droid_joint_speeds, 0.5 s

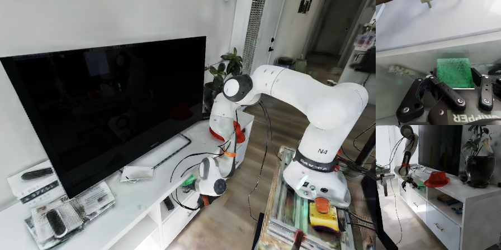R joints -21 85 22 -105 -157 117 156, 498 27 -159, 65 -31 -70, 42 91 -1, 73. Camera 148 678 744, 42 -73 -54, -86 -51 3

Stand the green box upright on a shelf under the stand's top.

[0.00, 0.05, 0.00, 0.07, -0.02, 0.02, -0.01, 0.62]
